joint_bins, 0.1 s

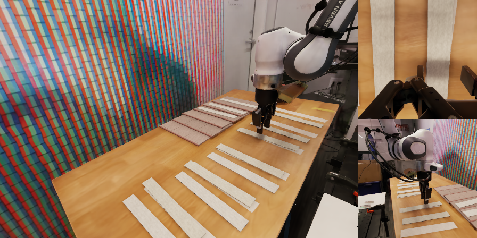R joints -12 14 18 -145 -19 157 23, 445 59 45, -2 -5 -100, -1 100 -5, 49. Camera 187 673 396, 71 -56 -43, -65 -76 -9

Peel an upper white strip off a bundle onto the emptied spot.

129 131 126 129 126 130 129 149
